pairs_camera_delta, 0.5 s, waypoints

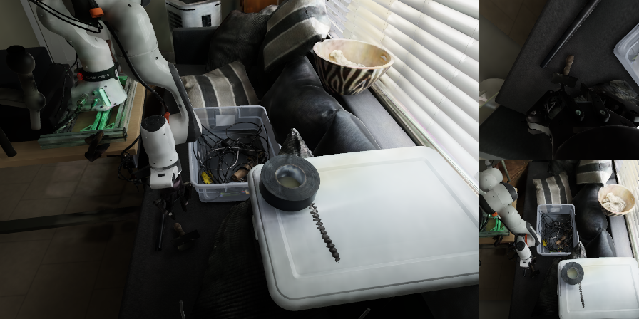R -208 181 1020, 10 83 55, 70 -45 56, 43. Camera 624, 0 -75 -66

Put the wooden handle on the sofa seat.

position x=+50 y=-153 z=+36 rotation rx=-3.6 ry=-24.8 rz=-18.0 grip=+6
